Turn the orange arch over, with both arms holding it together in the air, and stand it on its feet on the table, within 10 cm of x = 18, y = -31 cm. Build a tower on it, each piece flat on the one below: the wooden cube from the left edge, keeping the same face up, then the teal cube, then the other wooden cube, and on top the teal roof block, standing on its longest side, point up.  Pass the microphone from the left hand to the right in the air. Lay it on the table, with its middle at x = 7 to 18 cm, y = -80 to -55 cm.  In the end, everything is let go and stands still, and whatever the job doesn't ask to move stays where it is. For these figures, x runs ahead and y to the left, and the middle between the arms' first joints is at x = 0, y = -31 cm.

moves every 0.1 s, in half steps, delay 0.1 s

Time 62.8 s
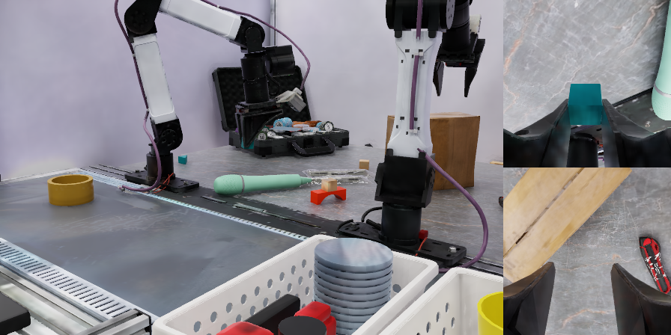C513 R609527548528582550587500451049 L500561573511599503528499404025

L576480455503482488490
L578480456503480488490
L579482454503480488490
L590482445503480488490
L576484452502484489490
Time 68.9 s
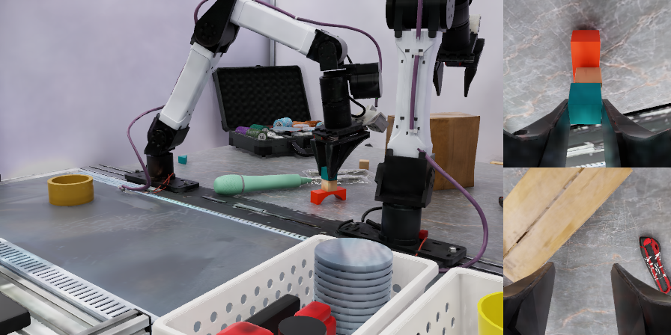C513 R608525549527582550588500453049 L542570531515598509548500412060

R454476572492490504500 L500496500
R450508567486492507500 L498466499
R453524562483496508500 L496436499
R470524540485500504500 L498436499
R471528539488500504500 L502412497
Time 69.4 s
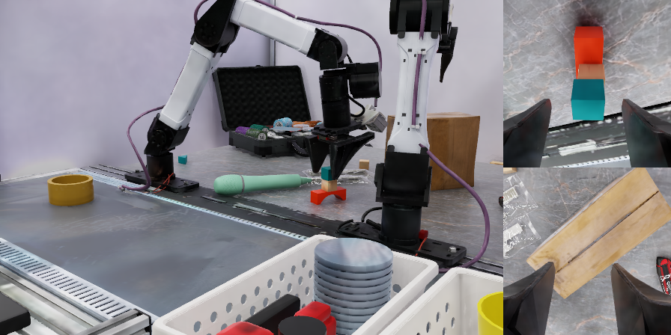C513 R598522565520584551592501462049 L541567531514599509548501412062

R469528542489498502500 L498400496
R477520538492500502500 L497412498
R470534548492498502500 L476432518497484498500
R470546548489498502500 L453456541494468498500
R467554555490496500500 L435464560492454497500
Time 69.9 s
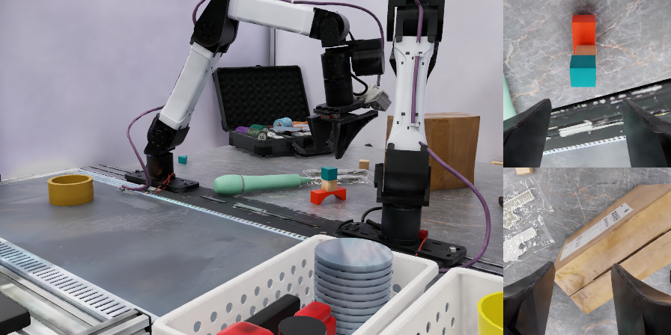C513 R592526573518586548594500465049 L540558531513599509550501414062

R464562565492494502500 L435460567488446492500
R463568562492494502500 L447462568486440488500
R468566565494496501500 L451472561486440488500
R471564567497496501500 L453480555485442490500
R472566566 L453486552482442490500
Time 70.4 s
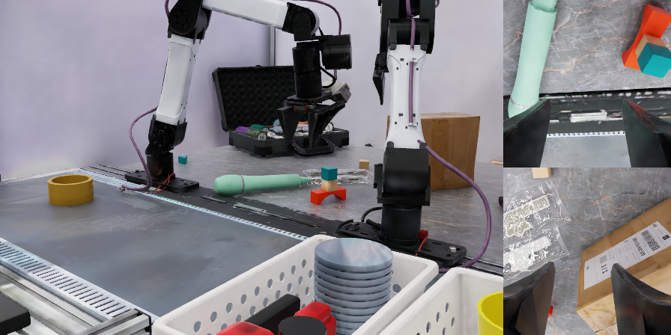C513 R585539583513589543596500471049 L526555545510599511575499434062

R474570564500498500500 L453486552483442489500
R473572561500496500500 L451486554483442489500
R475576563500496500500 L453486552483442489500
R475578563500496500500 L453488552483444489500
R477580559 L450492553484444492500
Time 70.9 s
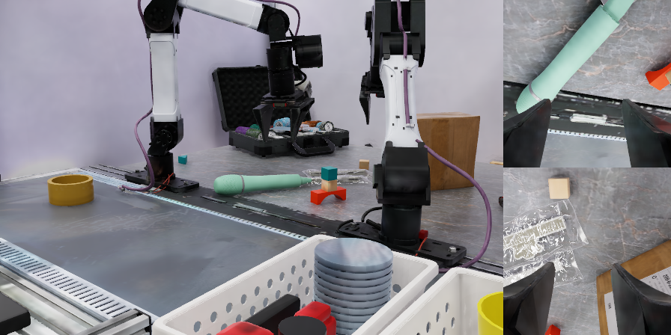C513 R579553593510591541597500475049 L515555558510599509593494464062

R476580556500498500500 L450494553484444492500
R480568547 L451494551484444492500
R486554539503500499500 L448496552484446492500
R490542529 L448498552485446490500
R495532525503500499500 L446500551484448492500
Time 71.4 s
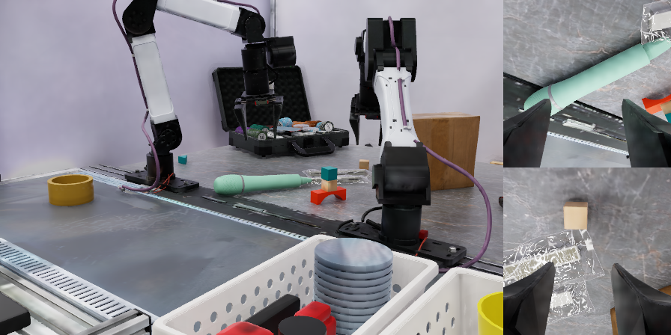C513 R575564599509591540597500478049 L504556571510599507599490499062

R495534521 L448502549486448493500
R494540515 L448502549486448493500
R494532513 L446504548486450493500
R494520513 L445504550486450493500
R495512514 L446506548486452493500
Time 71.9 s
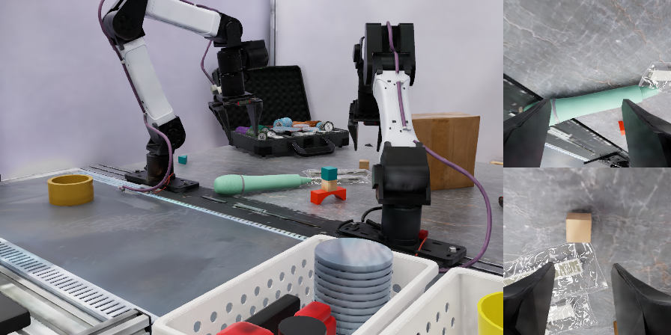C513 R575569601509591540598500478049 L493558584511599506592488536062

R497510512 L445508545486454493500
R498510511 L445508545486458493500
R498512511 L445508545487458491500
R497512508 L449508547487458491500
R497512508 L450512546487460491500
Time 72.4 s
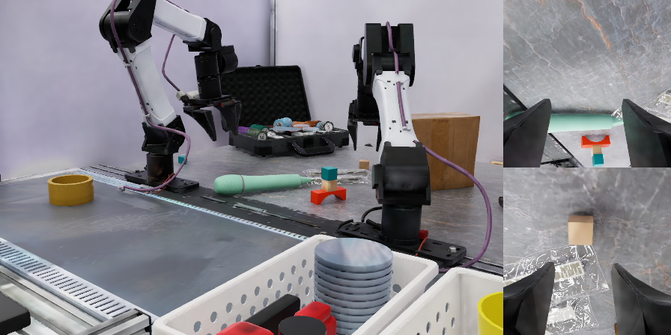C513 R575569602509591541598501478049 L480560596510599504573490567062

R498508503 L451514547487460491500
L452516550488460489500
L453516552491458489500
R503496502 L453516555491458489500
R502496501 L454516558492456490500
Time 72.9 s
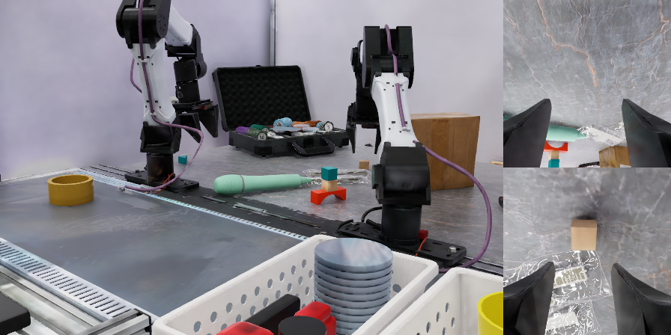C513 R574570602509591540597500477049 L468564607511599500548494588062

L456516562492456490500
L459510564497458491500
R501502496 L465504566500460490500
R502502497 L471496567504464491500
R501502496 L485488555507474490500
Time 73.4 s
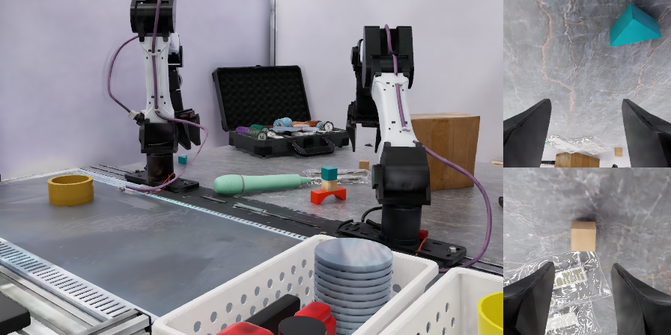C513 R574570603509591541597500477049 L458570614513599495524502597062

R501502496 L489488548507478493500
R501502496 L491488542506480492500
L488488543504480493500
R501502496 L488488543504480493500
R501502496 L490488539504482493500
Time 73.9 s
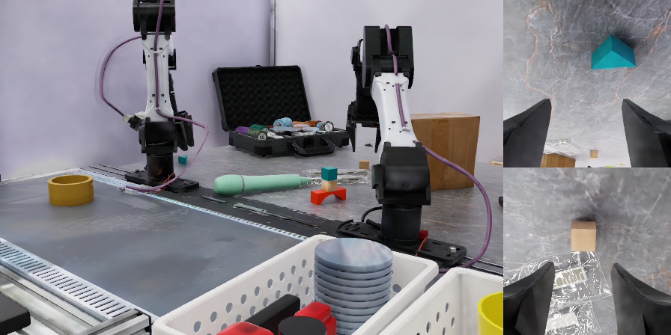C513 R574570603509591541597500477049 L455572619514599496513502599062

L491486538504484493500
L491488538504484493500
L491488538504484493500
L495486533507486493500
L498482528507490493500
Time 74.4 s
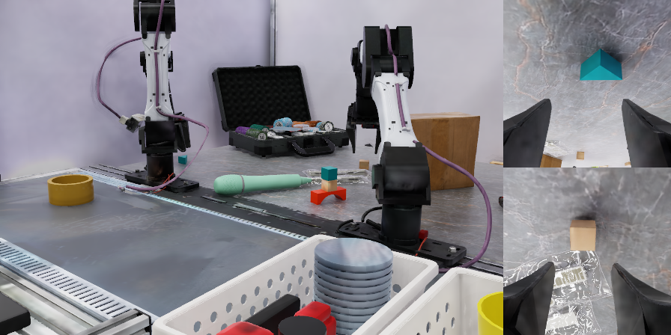C513 R574570602509591540597500477049 L453573621514599496507503600062

R502496501 L500480524507492493500
R502496501 L503480521506494494500
R502496501 L503480521506494494500
R502496501 L503482521506494494500
R502496501 L502484518506496494500
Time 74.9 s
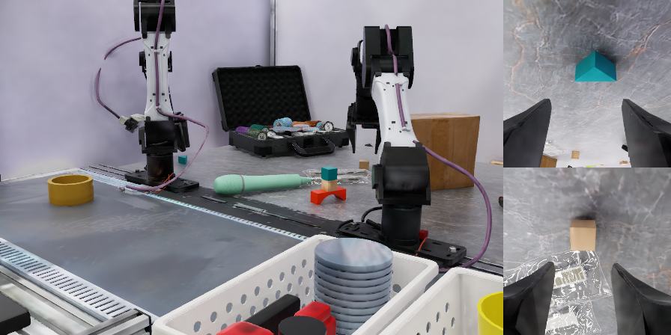C513 R574570602509591540597500477049 L453572623515599498505501600062

L502488511503496495500
R500496500 L502494504
hold
hold
L501500496
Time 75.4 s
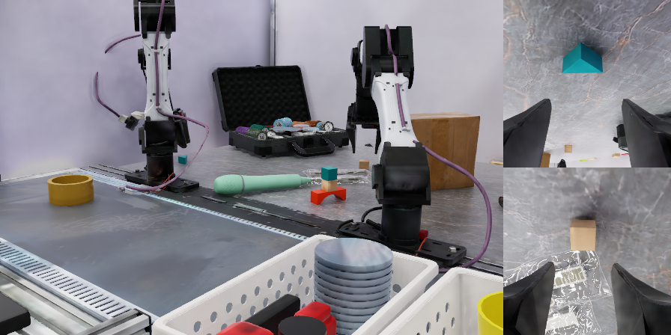C513 R574570602509591540597500477049 L453571625517598500503499600062

L499500494
L498500496
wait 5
R500514507
R501528513
R502538516
R502546518
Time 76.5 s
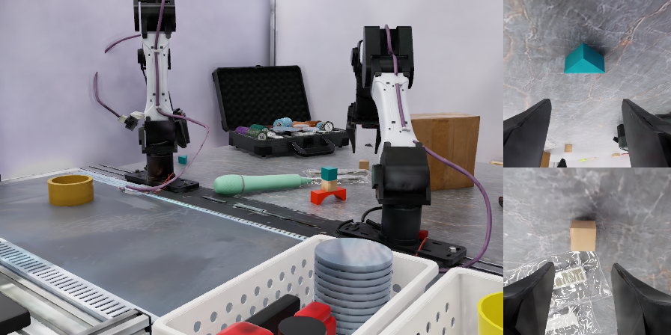C513 R574570603509591541597500477049 L453571624518598500502500600062

R502554516
R501560513
R502564511497500501500
R500564510
R500562510
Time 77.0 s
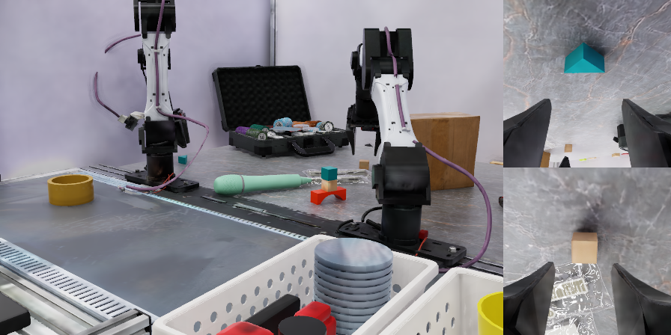C513 R574574605509590543597501477049 L453571624518598500502500600062

R499556512
R500552510
R501550506
R499548502494498501500
R500546500494498501500
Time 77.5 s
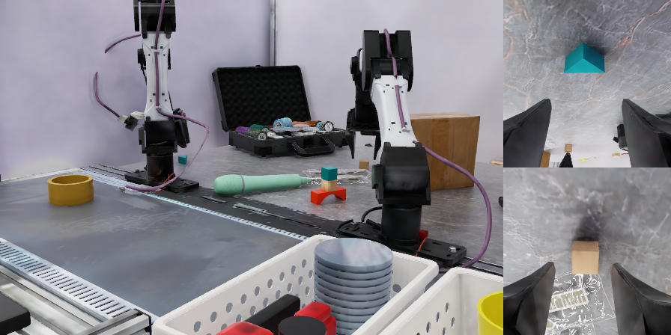C513 R574575606510589544597501477049 L453571624518598500502500600062

R500546500494498501500
R498544499493498500500
R498538499494498501500
R498528499
R499508502
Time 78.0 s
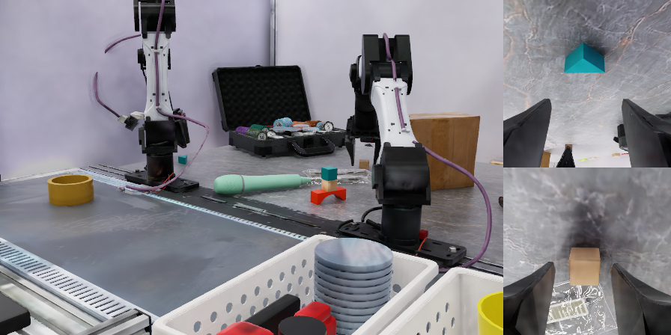C513 R574581605509591541597500477049 L453571624518598500503500600062

R501494503
R501490503
R502492501
R500492500
R500492500
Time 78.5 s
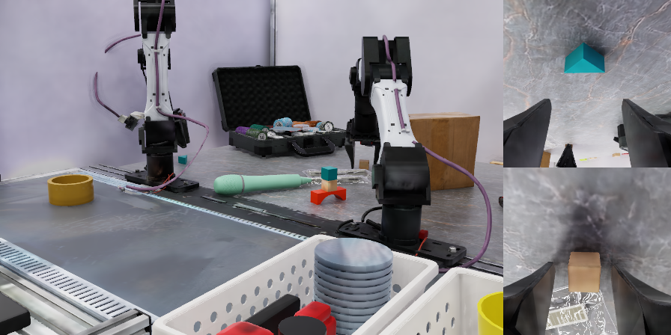C513 R574582606509591542598500478049 L453571624518598500503500600062

R500492500
R500492500
R500494500
R500494500
R500494500
R500494500
R500494500
R500494500
R500494500
R500494500
R500494500
R500494500500502500460 L503520499
R500492500500502500460 L504542498500498500500
R500492500500500500462 L507556497
R501492503501500498477 L508568491497496501500
R499490504503500499477 L508562491497496501500
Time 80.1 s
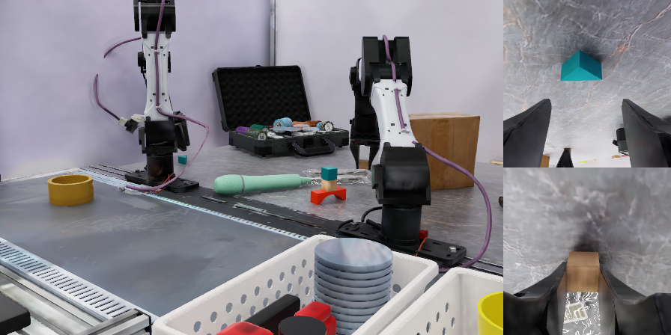C513 R574581605509591541598500478024 L453575625517598501503499600062

R499492504503500499477 L508554496
R501464503 L507540497
R501434503 L506534494497494501500
R501422503 L507528493496496499500
R482442473497492501490 L508524488493496500500
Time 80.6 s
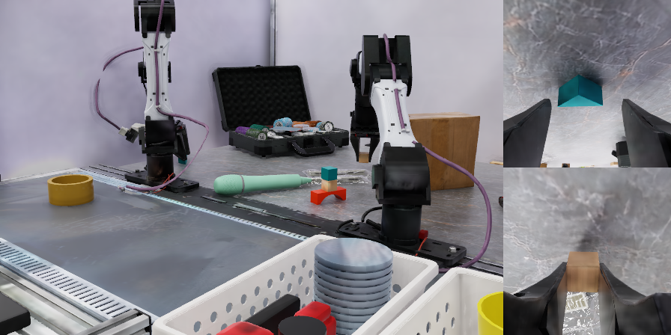C513 R575570608510588546598501478024 L453580625517598503501497600062

R465482438487484501490 L507522486493496500500
R451504409481478499490 L507520486493496500500
R455488438493480500490 L507520486493498500500
R448464455506476499490 L507520486493498500500
R448458463510474500490 L507518486493498500500
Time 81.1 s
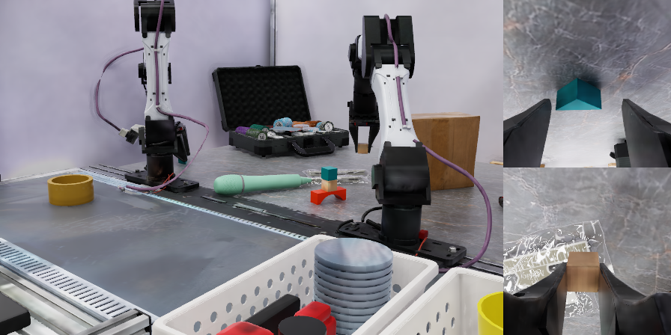C513 R570566596506592539599500485024 L454581625517598502500498600062

R447470440506472499490 L504512491
R456480454504476501490 L502504497
R456484451504474501490
R455486448504474501490
R451492430501472498490
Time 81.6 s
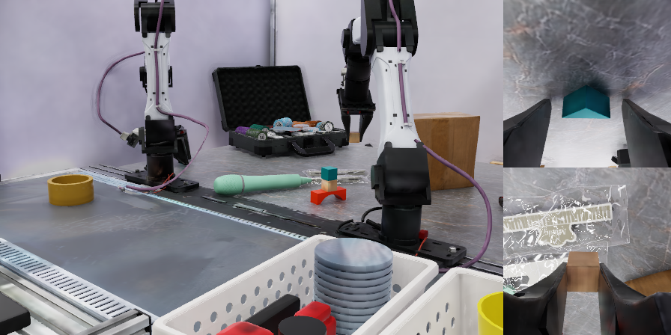C513 R562560584501591541600500498024 L454583624517599500499500600062

R458492445503476499490
R457488446504476501490
R460494442504474501490
R458502423500472500490
R462504438500476500490
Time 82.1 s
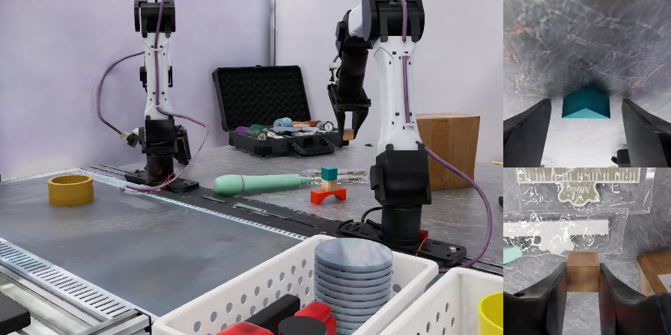C513 R556556571495591541599500512024 L454583624517599500499500600062

R461500440500476500490
R463504437500474500490
R461514418497472501490
R467512432497476501490
R465510433500476500490
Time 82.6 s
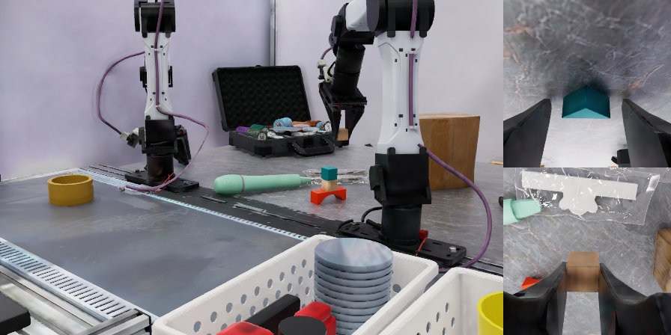C513 R550553557490591541597500525024 L454583624517599500499500600062

R468514430500476500490
R466524414496474499490
R470522429496476499490
R474520442497478501490
R478526447496480499490
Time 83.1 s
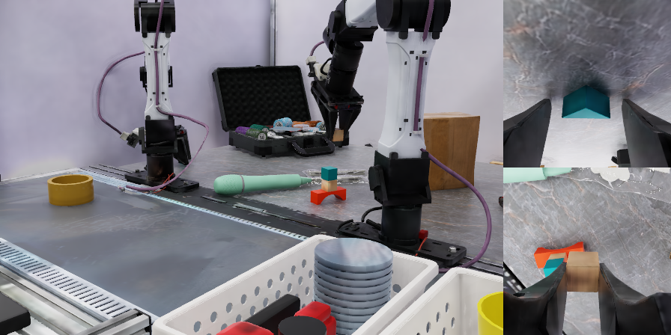C513 R545551546485590542593499536024 L454583624517599500499500600062

R481534446493482500490
R482530452493484500490
R484526460494486501490
R487528465493488500490
R488528468493488500490
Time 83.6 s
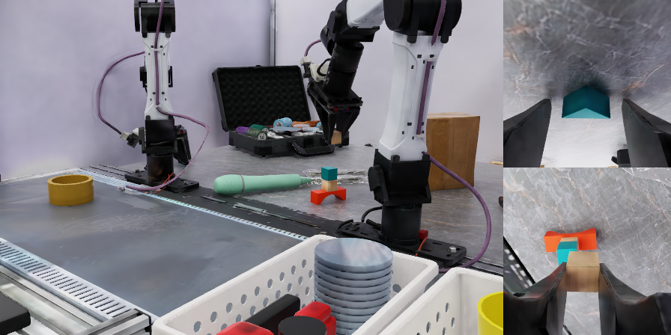C513 R543551538482590541591499542024 L454583624517599500499500600062

R487528469493490500490
R488530468491490499490
R488530468491490499490
R492528473491490499490
R494528477491492499490
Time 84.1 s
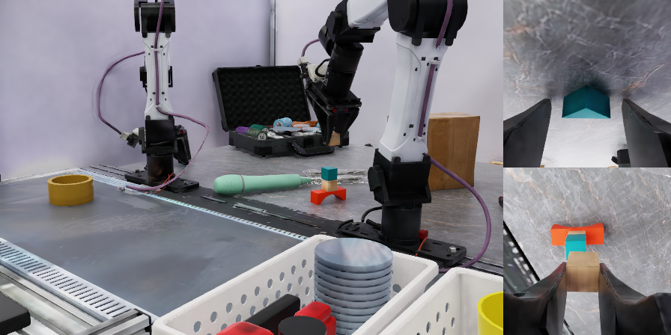C513 R542551535480589541589499545024 L454583624517599500499500600062

R493528481491494499490
R495530482491494499490
R495530482491494499490
R495530482491494499490
R495524487493496500490
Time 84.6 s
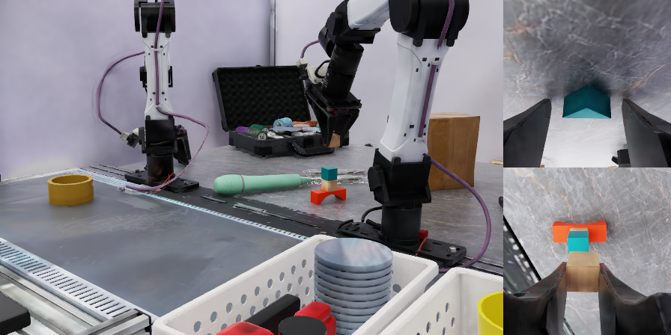C513 R542553534480590538588499547024 L454583624517599500499500600062

R495514497
R497506501
R498504503
R499504504
R499504504
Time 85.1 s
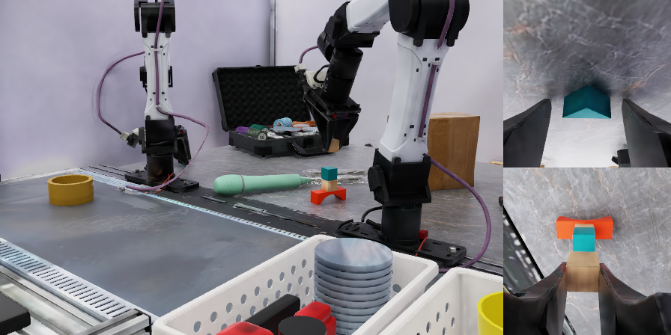C513 R541554533479591537588500548024 L454583624517599500499500600062

R501504503
hold
hold
hold
hold
R500514500 L499500502502500501460
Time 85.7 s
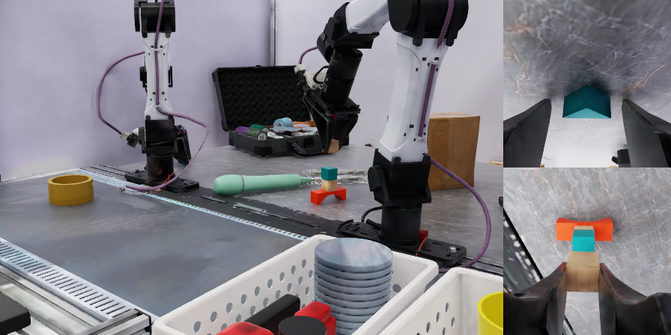C513 R541555533479591537588500548024 L454583624517599500499500600062

R500524500 L499500502502500501460
R499530502 L499500502500500500460
R498526503 L499500502500500500461
R496520507 L499500502500500500461
R496516507 L499500502502500501461
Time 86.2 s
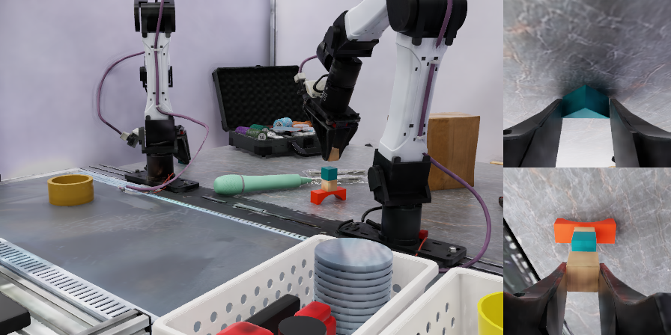C513 R541560532480591536588501548024 L454583624517599500499500600040

R496516507504500501490
R497516505
R498514503
R497506505
R498502506
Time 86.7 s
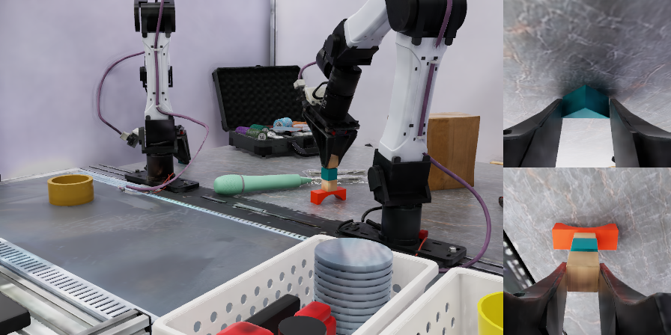C513 R541563533479591536588501548024 L454583624517599500499500600040

R498498503
hold
hold
hold
R500498500500500500522 L500470500
R502498501500500500522 L500440500
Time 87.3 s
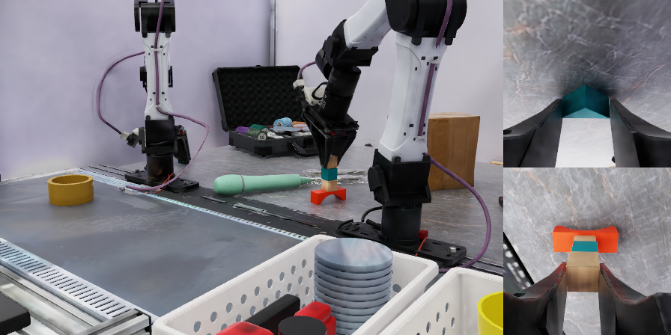C513 R541563533479591537587500549025 L454583624517599500499500600041

R502498501500500500521 L500420500
L516420498508514503490
L531434490512526508490
R502468497 L546454475515538510490
R506438492 L547462476520542513490
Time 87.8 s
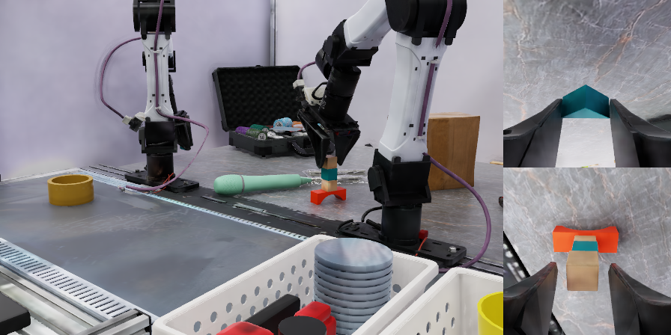C513 R541563533479591537587501549045 L458571624513599506509493599041

R504438493 L528476483515530510490
R507418493 L528486480514530512490
R510410485 L530492477513532513490
R510426482 L525498478509528511490
R525438488500506500500 L533490479514532512490
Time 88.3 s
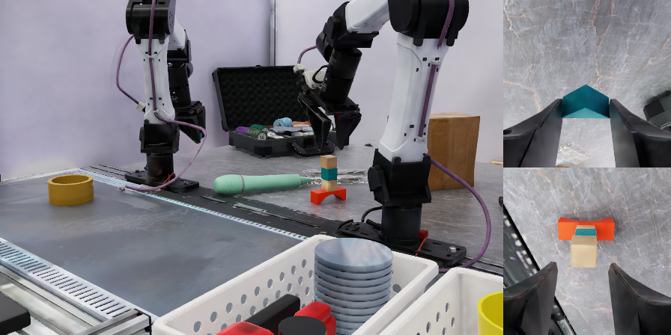C513 R541551533479590538587500549045 L467566620509598515532482593041

R543460490498514499500 L533490484518532512490
R557464495498520499500 L542488480523538516490
R563458504500522500500 L551486481529542515490
R562454505503522499500 L551484486530540516490
R560452507504522501500 L551486486532540517490
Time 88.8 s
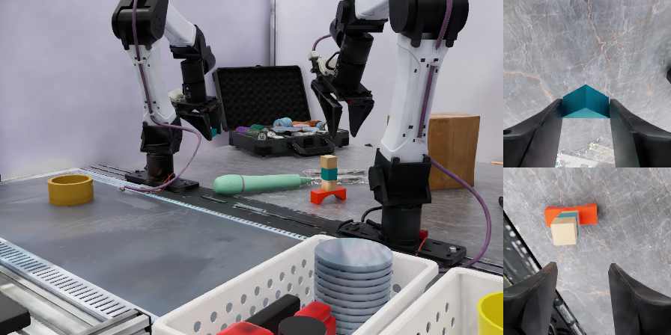C513 R549546533484591538592500538045 L476562616508596527555473579041

R560454504503520499500 L552486487532538517490
R558456503502520501500 L552486487533538515490
R558456503502520501500 L554484488534534514490
R558460503500520500500 L555484486535534512490
R555464504497520501500 L559482484538532511490
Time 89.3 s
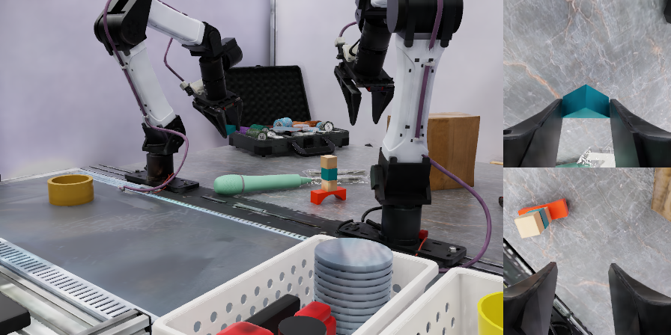C513 R561540535490590542597500524045 L489559609511590542578466553041

R557466505497520501500 L559482484539532510490
R557466505497522501500 L563480482540530508490
R558466503499522502500 L563478482539528507490
R557464502499522502500 L565478479540528505490
R557466502499522502500 L566478477541528504490
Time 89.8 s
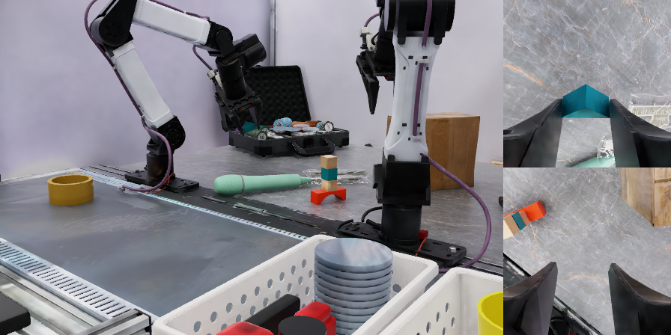C513 R571534537496590543600500510045 L501556600520581555591463521041

R557466502499522502500 L571476473543528505490
R557466502499522502500 L572474472542528502490
R539474500499516502500 L554478488533516501490
R528478497499512502500 L555472486534516496490
R521482495497510501500 L561466481537520496490
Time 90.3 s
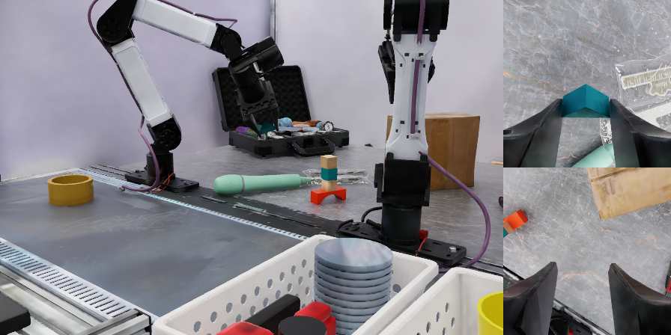C513 R580530539501590544600500499045 L512555591530571564593465495041

R518484495497510501500 L554468484531516497490
R521484497499510502500 L563466470532522495490
R519486496499510502500 L565460469533522494490
R519486496500510500500 L561460474530518491490
R517484497500510500500 L565458462532522492490
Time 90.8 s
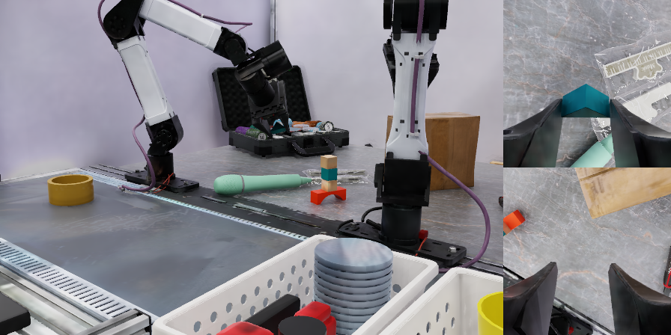C513 R583529539502590543600500496045 L520554582542561568591469472041

R515486496500508500500 L567458458533522491490
R517486497500508500500 L561458464530518491490
R515488496500508500500 L563458453531522490490
R512488496500508500500 L562458450531522490490
R509488497500508500500 L557460454528520490490
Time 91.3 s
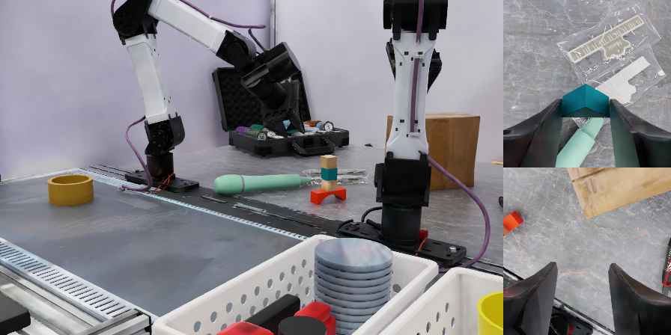C513 R584529539502590543600500495045 L528552572554550568584474453041

R509488497500508500500 L558460443529522489490
R509488497500508500500 L558458440529522489490
R509490497500508500500 L552460444528520487490
R509490497500506500500 L552460434528522487490
R508494496 L550462433528522487490
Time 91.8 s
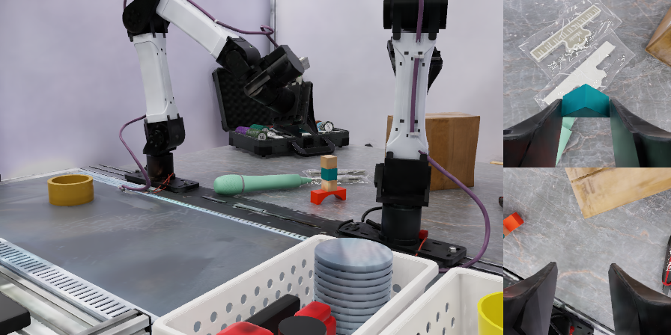C513 R584527539503590543600500493045 L535551560566540563573482434041

R502498497 L546464435528520487490
L544466428528522487490
L540466430526520486490
L537468431523520487490
L529474454517512490490
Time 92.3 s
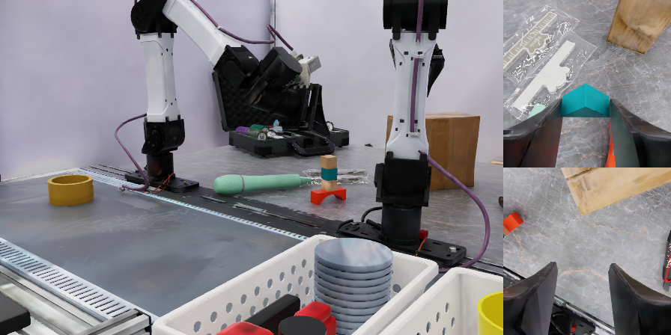C513 R585527539503590543600500492045 L540549545579529555559491420041

L523482462514508490490
L518486469513506492490
L516490465513508492490
L512494467512508493490
L511494476511506495490
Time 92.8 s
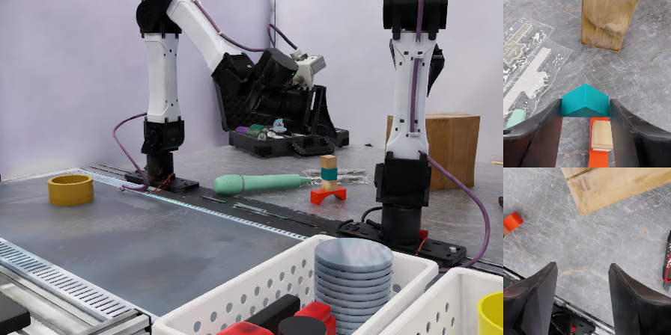C513 R585527539503590543600500492045 L543547537584522549552495415041

L510498482509504497490
L507504486509502497490
L506506485509502497490
L506506485509504497490
L503506488507502497490
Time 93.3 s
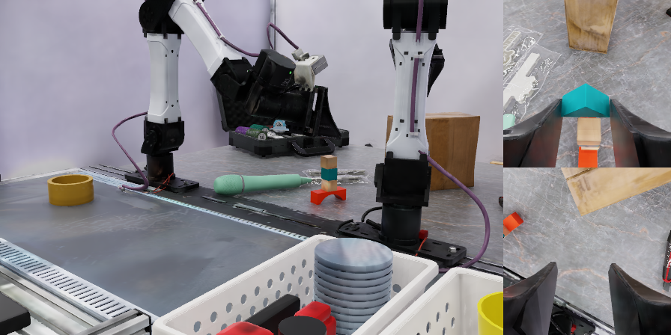C513 R585527539503590543600500492045 L544547533586519547548497412041

L502506497
L502506501
L502506504
L501508503
L501508503
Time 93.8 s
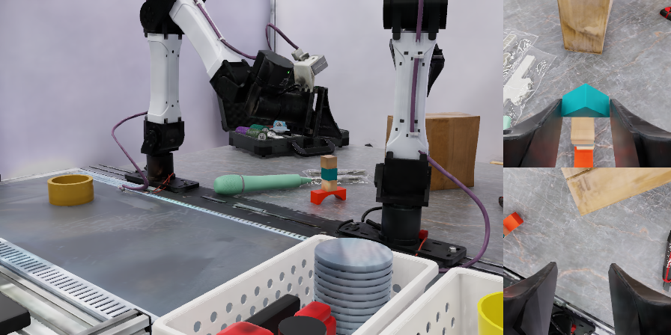C513 R585527539503590543600500492045 L544547532587518546547497412041

L501508503
L501506503
hold
hold
hold
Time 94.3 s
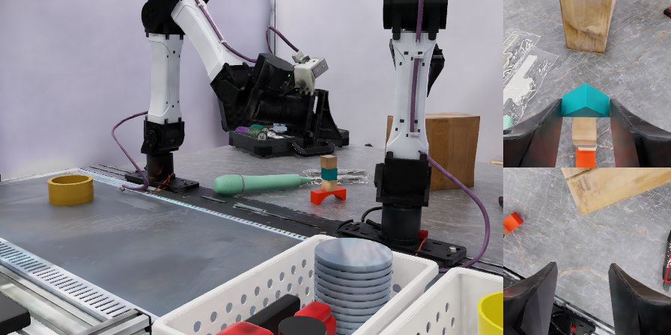C513 R585527539503590543600500492045 L544548532587517547548498412041

hold
hold
L497516501
L494530498
L494538498
L493536496
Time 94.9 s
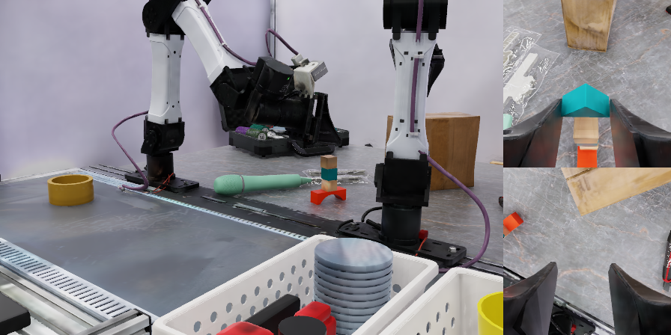C513 R585527539503590543600500492045 L543552533586518547548501412041

L497522493493500496490
L499514494493500493490
L499512494493500493490
L499514494492500494490
L500514493493500496490
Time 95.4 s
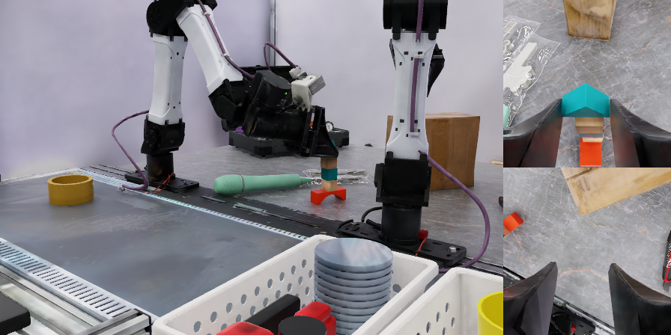C513 R585527539503590543600500492045 L542557533587518547548501412041

L500510493493500496490
L500506493493500496490
L501502496493500496490
L501498496493500496490
L502498497495498497490
